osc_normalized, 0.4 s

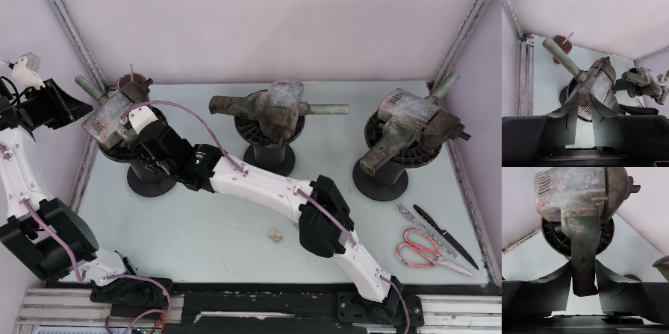R 291 248 242, 65 64 -42, 74 -65 15, 46. L 348 420 315, 87 -29 -41, -7 -88 47, 24. Camera -192 -49 967, 52 8 -85, 8 -100 -4

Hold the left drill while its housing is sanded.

[-0.005, 0.004, -0.001, 0.000, 0.000, 0.000, -0.77, 0.000, 0.000, 0.000, 0.000, 0.000, 0.000, 1.00]
